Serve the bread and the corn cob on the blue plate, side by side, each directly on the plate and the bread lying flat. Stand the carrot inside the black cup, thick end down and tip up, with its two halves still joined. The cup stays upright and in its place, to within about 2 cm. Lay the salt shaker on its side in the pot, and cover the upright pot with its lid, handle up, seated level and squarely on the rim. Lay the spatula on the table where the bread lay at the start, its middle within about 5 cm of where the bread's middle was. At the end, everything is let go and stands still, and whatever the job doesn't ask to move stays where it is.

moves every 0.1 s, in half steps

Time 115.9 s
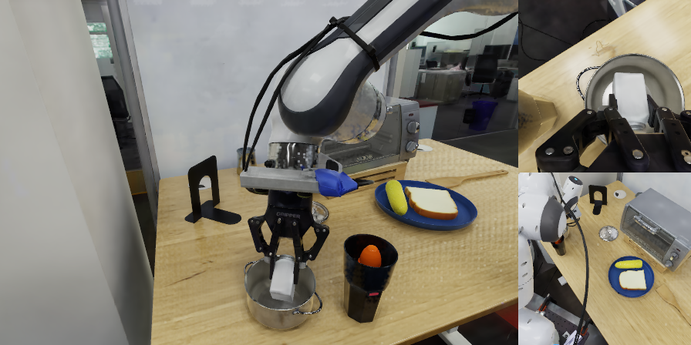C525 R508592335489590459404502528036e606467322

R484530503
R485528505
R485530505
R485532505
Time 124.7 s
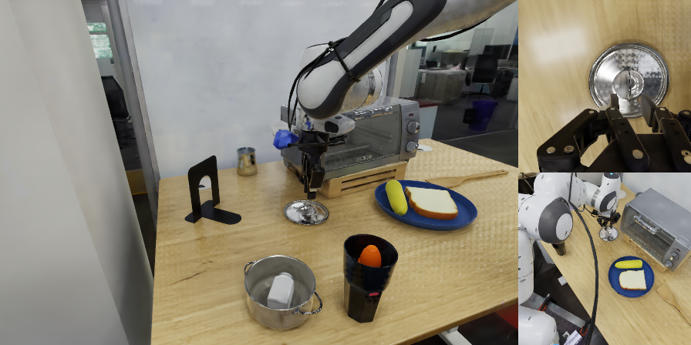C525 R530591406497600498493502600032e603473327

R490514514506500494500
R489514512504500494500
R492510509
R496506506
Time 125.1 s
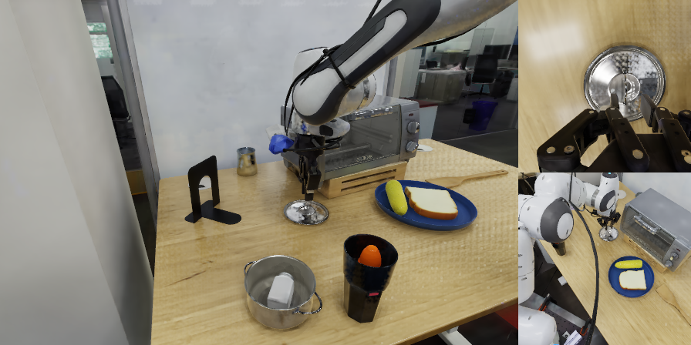C525 R529593407500600500493500600032e601475328

hold
hold
R502496499
R503496497
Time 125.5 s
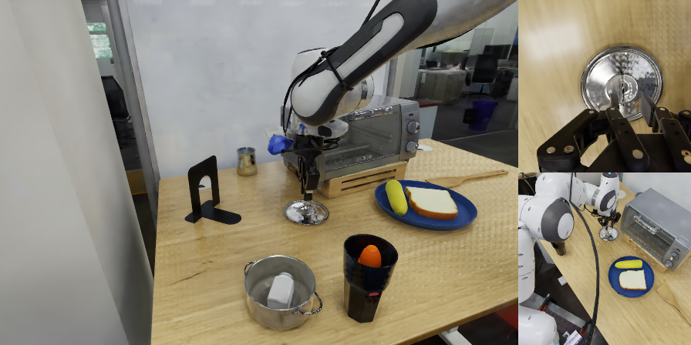C525 R529594408500600501493499600032e601476328

R503498495
R503498495
R503498495
R503498495
R503498495
R503498495
R503498495
R503498495
R503498495
R503498495
R501498496
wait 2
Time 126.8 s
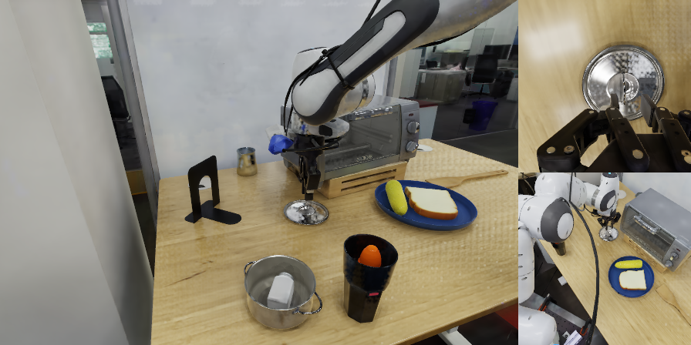C525 R529593408500600500493500600032e601475328

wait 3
R499508503500496500500
R499516503500490500500
R497528503500488500500
R497538505501488502500
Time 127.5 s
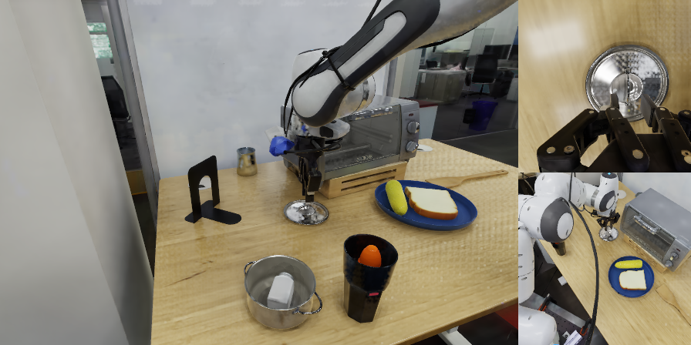C525 R529594406501600499490501600032e601475328

R495542510501490502500
R494542514501492502500
R493540517501494504500
R491536518503496503500
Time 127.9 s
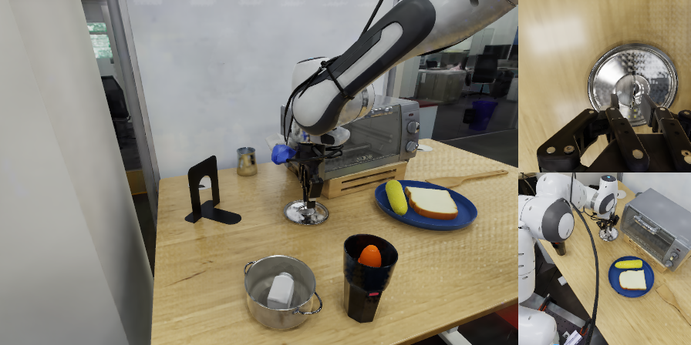C525 R530598406502600499488501599032e600476328

R489534518501496504500
R489530518
R489526518502496506500
R487524519502498506500
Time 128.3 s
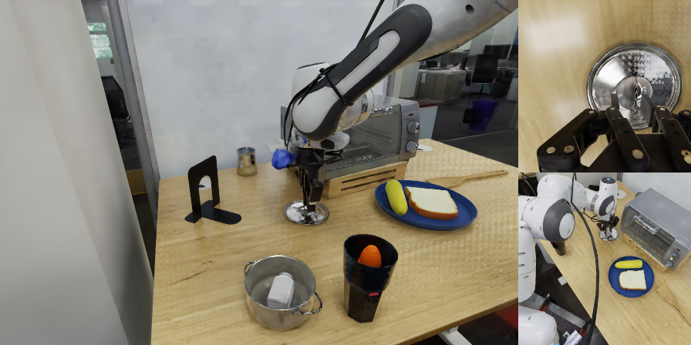C525 R530601406502600499487501599032e599478329

R487520519502498506500
R488518516
R488516516
R488516516
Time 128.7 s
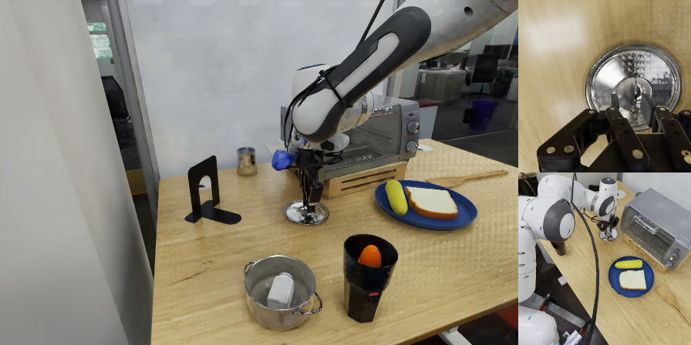C525 R530601406502600500487501599032e599478329

R488516516502498506468
R488516516502498506468
R490514514499498504471
R490510509499500503480
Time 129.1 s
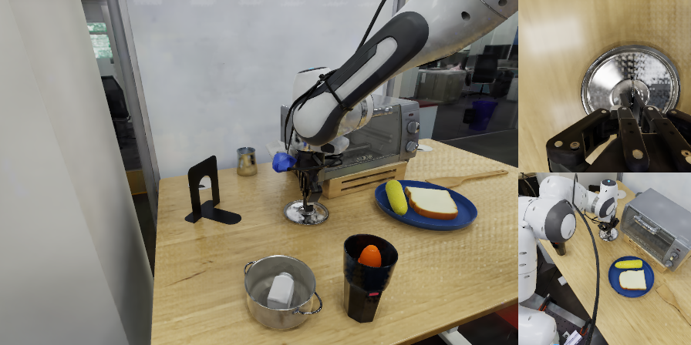C525 R530603407501600500486500599007e599479330

R492504507499500503489
R491500505
R494500502
hold
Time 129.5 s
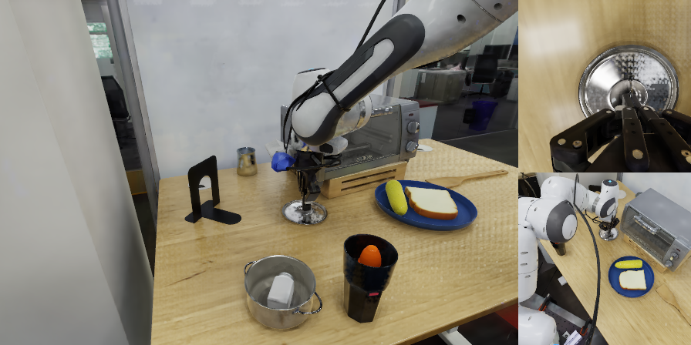C525 R529603408500600500486500599003e598480330

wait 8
R501492497
R501486497
R501470496
R499452492499498498498
R498432480499492498498
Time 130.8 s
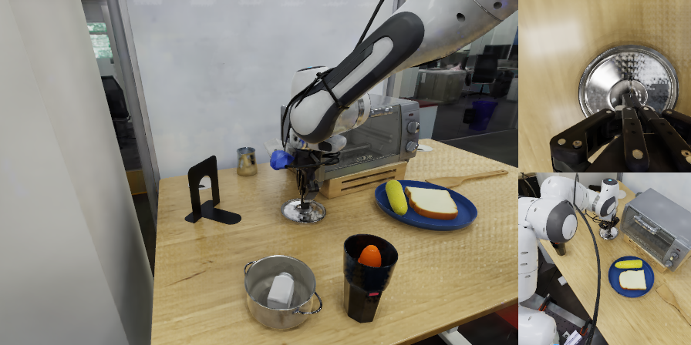C525 R528601408499600500486500599003e599479330

R498416469499488498498
R494414449501484497498
R496418434501480497498
R497432417503476497498
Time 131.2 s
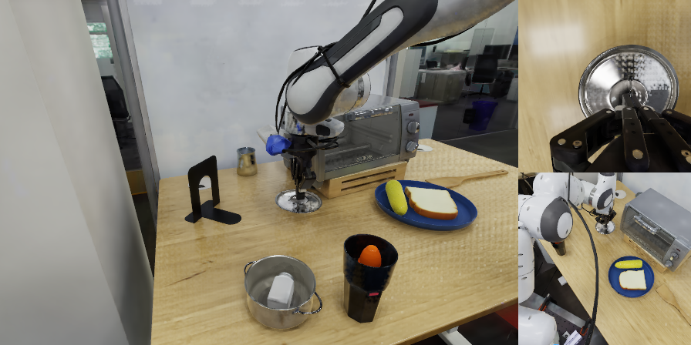C525 R524592404498600499480501598003e600475327

R502444407503474495498
R504456400503474495498
R504462400503474495498
R506468400503474495498
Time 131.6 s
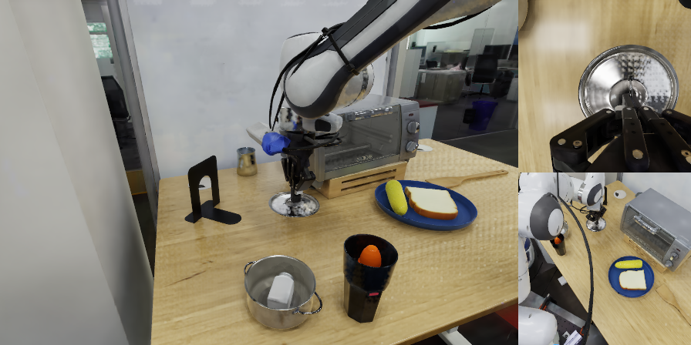C525 R519586390498600498467501594003e602469321

R504470400505474496498
R504472402505474496498
R501474403506474498498
R499478406506474498498
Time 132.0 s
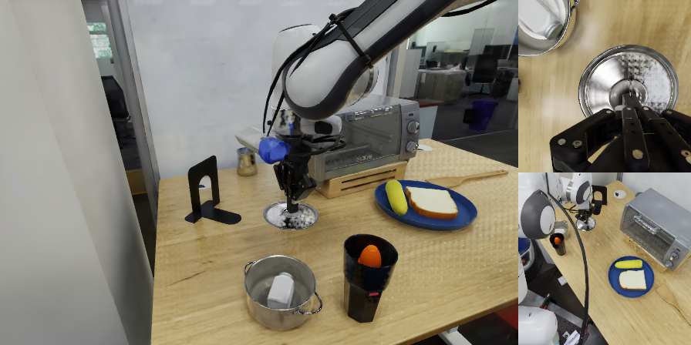C525 R515584375499600497455502589003e604466315

R498480408506474500498
R496484409506474500498
R497486411506474500498
R497488411508474499498
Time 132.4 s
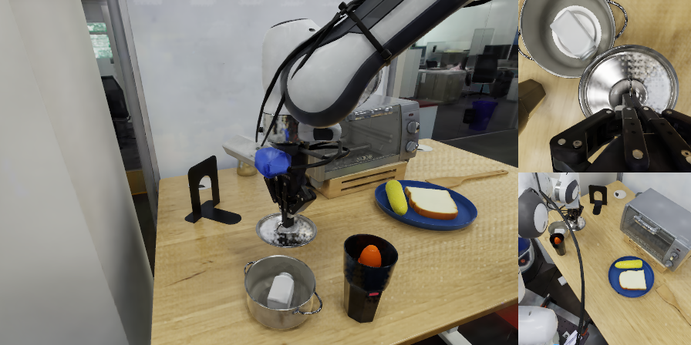C525 R512583361500600496445503583003e604463311

R495490411509472501498
R495492413507474502498
R497494423507476502498
R503494442507480502498
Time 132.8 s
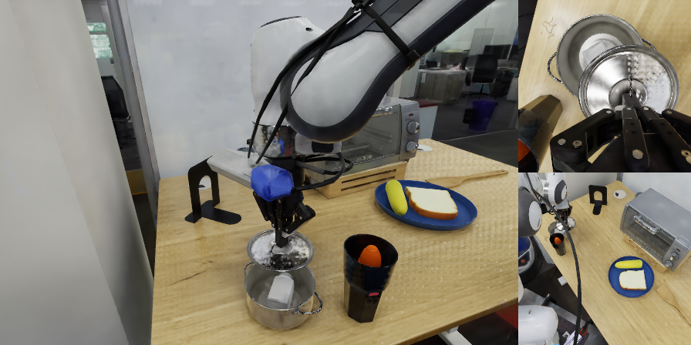C525 R508584348500600496436503577003e604462307

R505496456507482502498
R507498464507486502498
R509498470507486502498
R508496472509488501498
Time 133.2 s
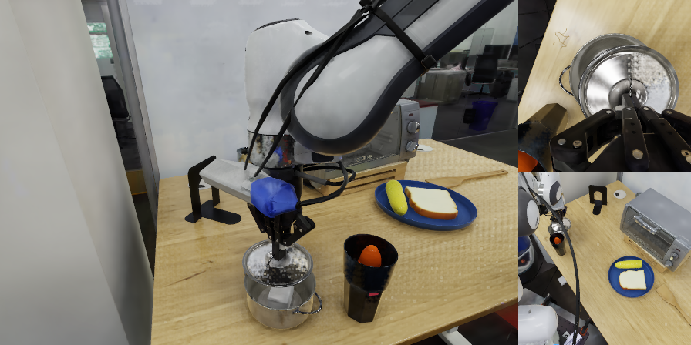C525 R506585342500600496431503572003e604462306

R510494480509490501498
R510494484507492502498
R510496486507492502498
R510498486507492502498
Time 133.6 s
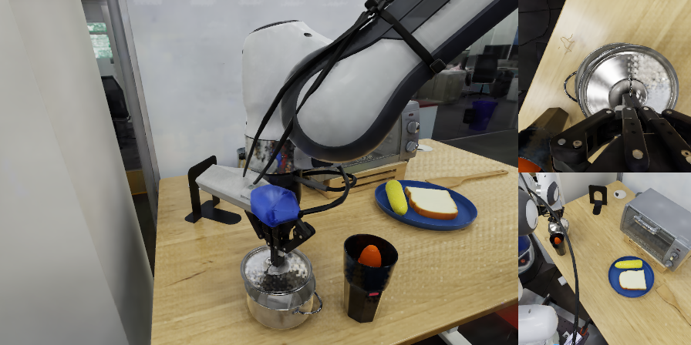C525 R506585338500600497429502570003e604462305

R510498486507492502498
R511498488507494502498
R510498491507494502498
R511496494507496502498
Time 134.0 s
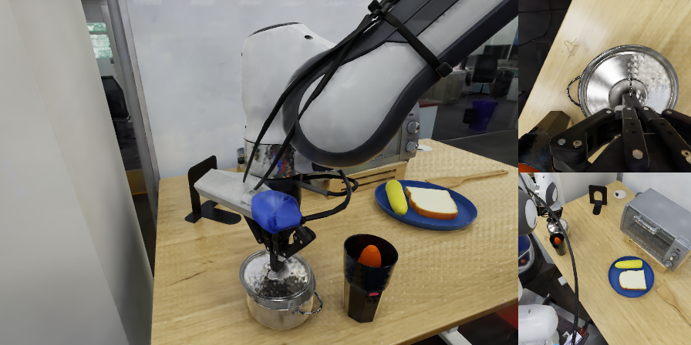C525 R505586336500600496427502569003e604462304

R512496498507496502498
R513494500507496502498
R513494500506496500498
R513494500506496500498
R513494500506496500498
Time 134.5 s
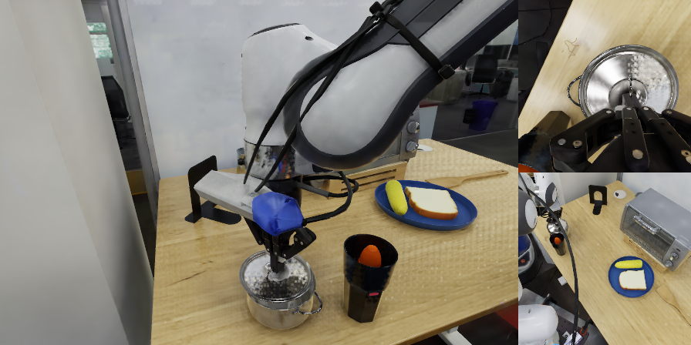C525 R505586336500600497426502568003e604462304

R511494501507498502498
R510492499
R509492501
R505494503
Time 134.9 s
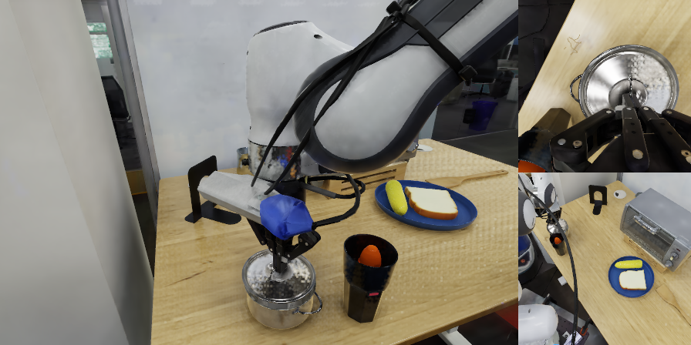C525 R507586336499600499425500566003e605461303

R503498503
hold
R498504501
R496502501
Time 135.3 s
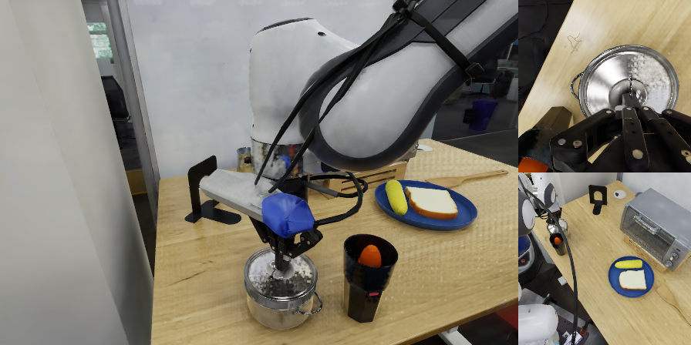C525 R507585336499600500426499567003e606460303

R496502501
R496502501
R496502501
R496502501
R496502501
R496502501
R496502501
R496502501
R496502501
R496502501
R496502501
R496502501
R496502501
hold
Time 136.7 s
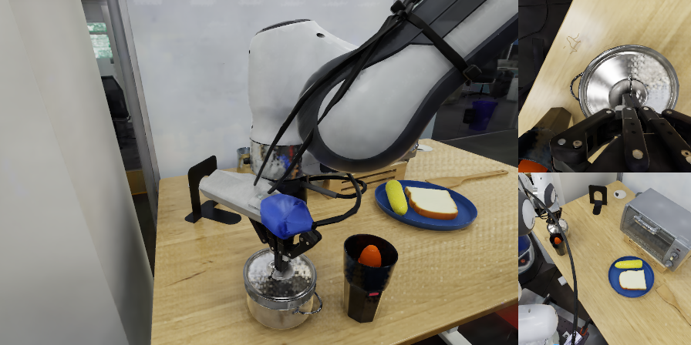C525 R507586336499600500426499567003e605461303

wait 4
R502500499
R502504499
R503510501
R503516501
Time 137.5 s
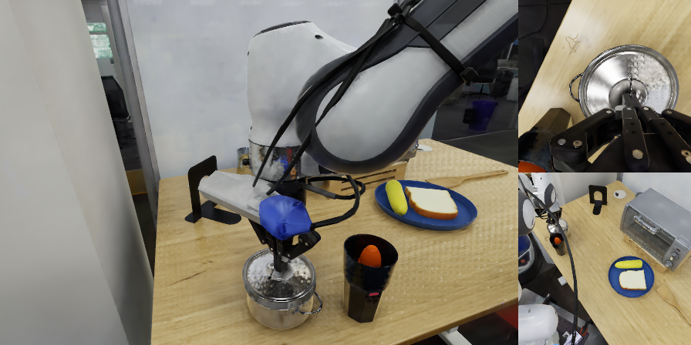C525 R507586336499600500426499567003e605461303

R503520501
R503516501
R502514499
R502512499
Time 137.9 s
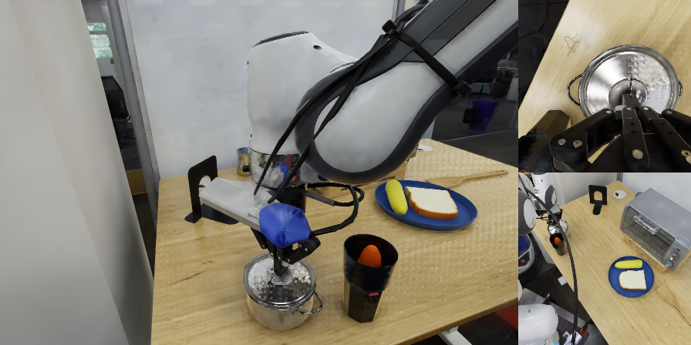C525 R507589336499600500426499567003e604462304

R502508499
R502504499
hold
hold
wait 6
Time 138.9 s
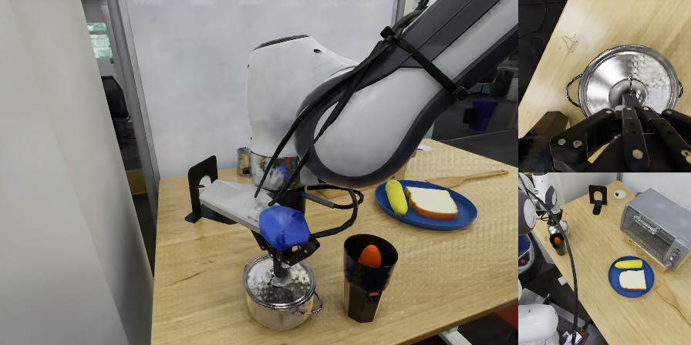C525 R507589336499600500426499567003e603462304

R502500499499500498514
R502500499499500498514
R502500499500500500512
hold
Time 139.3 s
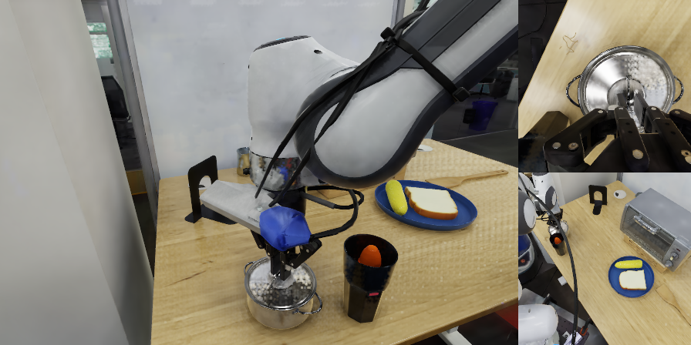C525 R507590336499600500426499567017e603462304

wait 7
R499492498
R499488498
R499472498
R500456500
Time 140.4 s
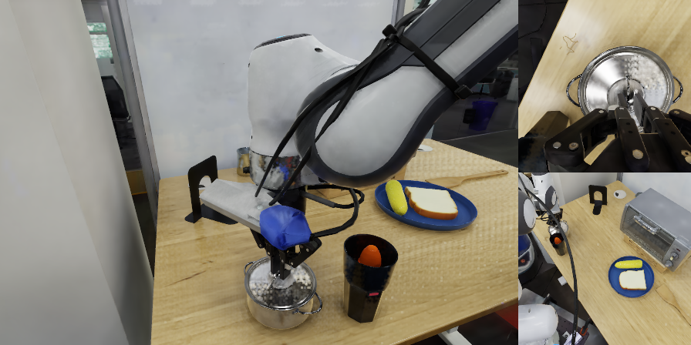C525 R506588336498600500426499567016e604462303

R504434499
R510418497
R517406495499500496540
R523400493499500496540
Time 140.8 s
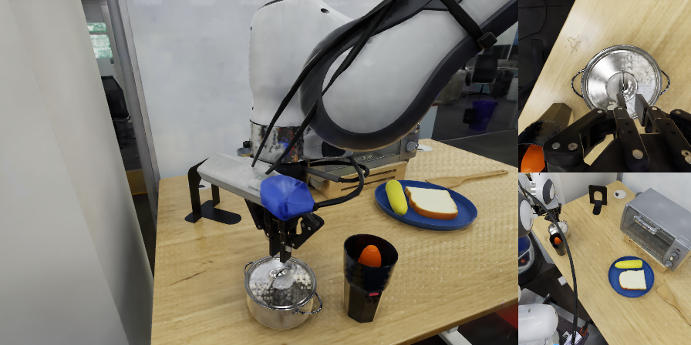C525 R506580336497600500426498567018e608459302

R530400490499498496540
R537402490499498496540
R539410490501498496540
R541416491501498496540
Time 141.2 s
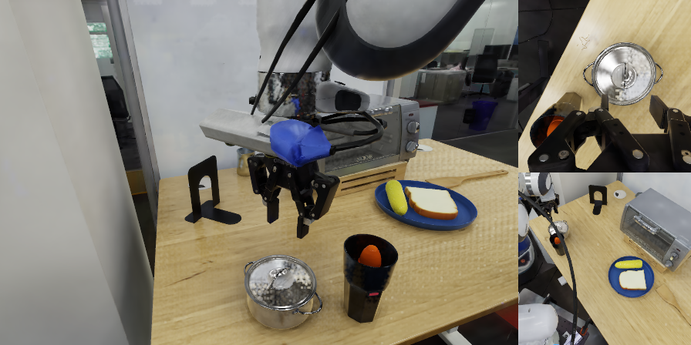C525 R509564335497600499426498567057e617454301

R537438492501498496536
R532456496503500495527
R525478500503500495519
R520490502503500495510
